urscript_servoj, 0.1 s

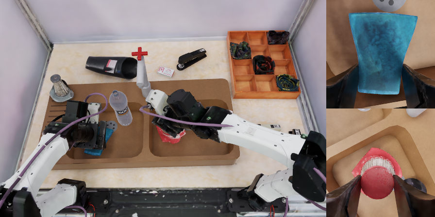R joints 54 79 58 -20 2 -14, 239 -6 166, 47 59 -66, 86 -47 19, 48. L joints -9 60 35 -41 3 -2, 199 262 66, 39 -12 -91, -15 -99 7, 61. Camera -167 -31 964, 49 4 -87, 0 -100 -5
servoj([0.9428, 1.3789, 1.0176, -0.3558, 0.0431, -0.2466]) # right
rq_move(113) # right
servoj([-0.1570, 1.0507, 0.6142, -0.7142, 0.0537, -0.0327]) # left
rq_move(75) # left

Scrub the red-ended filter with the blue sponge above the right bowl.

servoj([1.0140, 1.2722, 0.9158, -0.2376, 0.1608, -0.4531]) # right
rq_move(239) # right
servoj([-0.2519, 1.0022, 0.7226, -0.8464, 0.1225, -0.2462]) # left
rq_move(196) # left
